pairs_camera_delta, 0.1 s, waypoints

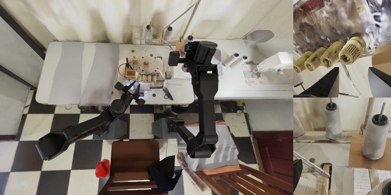R 190 -220 574, -4 -69 72, 100 0 5, 86. L -57 -79 669, 48 -82 30, -76 -57 -33, 26. Camera 812, 5 -26 -96

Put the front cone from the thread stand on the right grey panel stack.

R: position x=+0 y=+0 z=+0 | L: position x=-10 y=+0 z=-63 rotation rx=+0.1 ry=-1.0 rz=-0.3 grip=+25
